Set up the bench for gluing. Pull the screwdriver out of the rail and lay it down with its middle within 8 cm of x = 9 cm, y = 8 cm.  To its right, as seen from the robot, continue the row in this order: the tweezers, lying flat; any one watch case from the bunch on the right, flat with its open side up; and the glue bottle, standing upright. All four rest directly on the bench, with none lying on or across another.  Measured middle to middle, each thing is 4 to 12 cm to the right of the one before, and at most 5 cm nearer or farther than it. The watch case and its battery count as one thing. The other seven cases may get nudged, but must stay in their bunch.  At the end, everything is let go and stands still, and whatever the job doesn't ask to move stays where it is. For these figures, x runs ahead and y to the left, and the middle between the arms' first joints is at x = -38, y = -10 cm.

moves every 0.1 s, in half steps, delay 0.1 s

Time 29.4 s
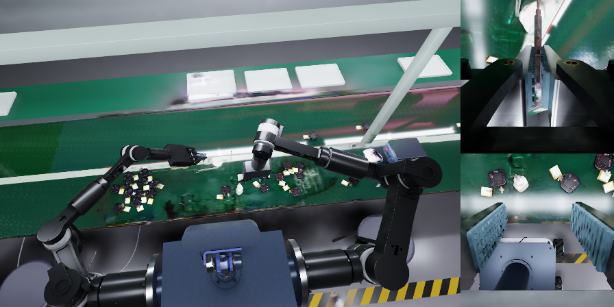C558 R513753375497597524599501510056 L463783412558575531480477595004

L487518318534598577500
L446512356537590577500
L421500404535574571500
L426490443528554559500
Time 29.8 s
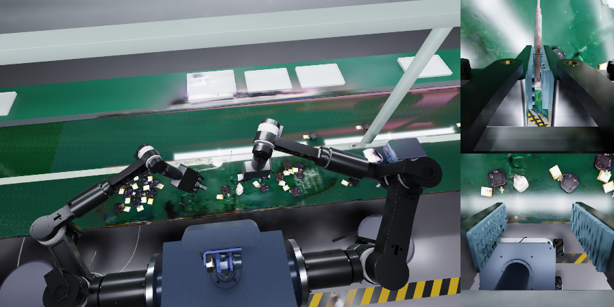C558 R513753375497597524599501510056 L454785379525594523560466572004

L451490474518530534500
L482494493507512512500
hold
hold
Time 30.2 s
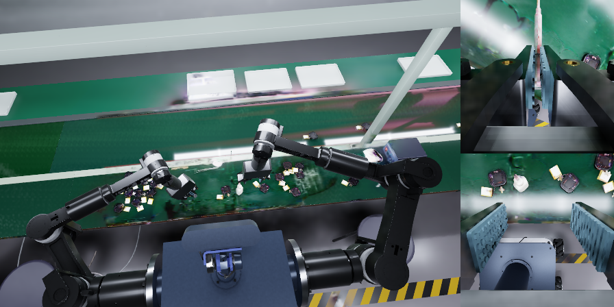C558 R513753375497597524599501510056 L448784376514595528574472561004

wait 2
L497506500
L490518500504504505500
L483532500507512512500
L476544501509516518500
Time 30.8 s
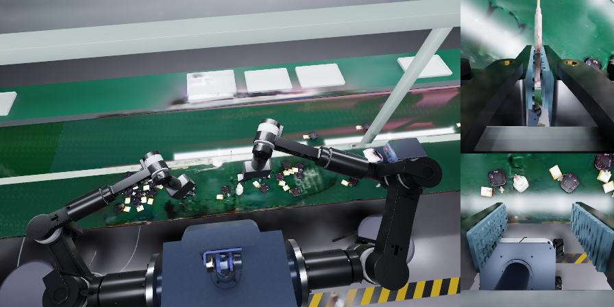C558 R513753375497597524599501510056 L446787377511595530578473557004

L471550501513518520500
L474552502515524524500
L477550502516526525500
L481544501518526524500
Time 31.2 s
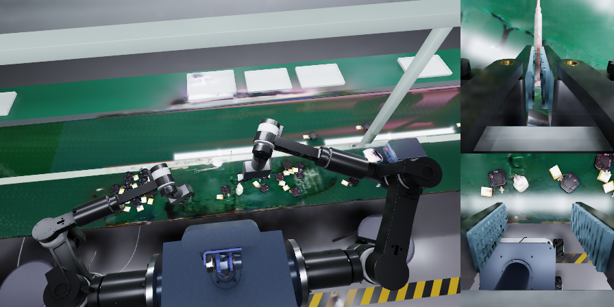C558 R513753375497597524599501510056 L439798378499592540590483540004

L488536501518526521500
L494528502517524520500
L501520502516522518500
L507512500516520515500
